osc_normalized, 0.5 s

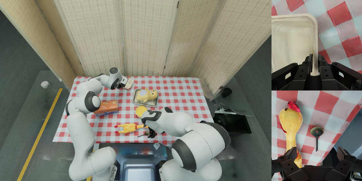R 270 -63 72, -16 39 -91, -93 -37 0, 85. L 741 186 48, 24 -10 -97, -90 35 -26, 10. Camera -83 10 1198, 56 2 -83, 4 -100 0

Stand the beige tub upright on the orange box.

[0.000, 0.000, 0.000, 0.000, 0.000, 0.000, -1.00, 0.000, -0.001, 0.227, 0.000, 0.000, 0.000, 0.99]
